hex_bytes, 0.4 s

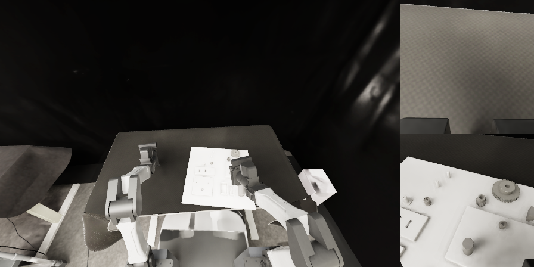R 176 792 438, -20 58 79, 97 0 25, 38. L -296 833 567, -12 58 80, 99 -1 15, 7. Camera 865, -1 72 70, 100 2 0

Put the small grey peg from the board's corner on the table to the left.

8008008008008008007E080A8027FC805815808FFF
